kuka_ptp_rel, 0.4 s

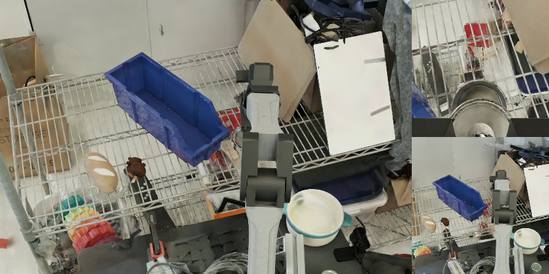R joints -16 135 115 -37 -4 -6, 537 -145 81, 56 -9 -83, -16 -99 0, 15. Camera -358 177 1116, 65 -15 -74, -22 -98 0

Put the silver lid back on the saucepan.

PTP_REL {A1 0.44, A2 6.67, A3 11.14, A4 -3.78, A5 0.20, A6 -0.03}
GRIP(0.0)
